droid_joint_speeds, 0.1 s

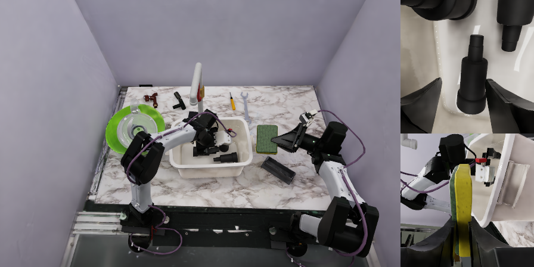R joints -13 72 41 10 -77 53, 282 -188 252, 41 91 -8, 23 -19 -95, 13. L joints -34 107 74 -35 11 47, 335 78 58, 20 -35 -91, -98 -15 -16, 61. Camera -162 30 974, 53 8 -85, 10 -99 -3

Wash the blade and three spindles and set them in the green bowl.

[0.00, 0.00, 0.00, 0.00, 0.00, 0.00, 1.00, 0.01, 0.01, -0.03, 0.01, 0.00, 0.00, 0.33]
